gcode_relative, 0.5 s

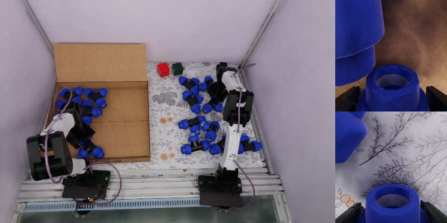R 482 -327 23, 6 -9 -99, -60 -80 3, 55. L 172 353 32, -2 0 -100, 79 -61 -2, 63. Camera -182 3 989, 50 -5 -87, 3 -100 7

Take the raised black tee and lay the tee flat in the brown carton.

T1 G91 G1 X9.8 Y27.3 Z71.2 A6.0 B-5.5 C-2.0 S39.9
T2 G91 G1 X29.3 Y-23.2 Z84.1 A-5.5 B-8.1 C1.9 S62.4
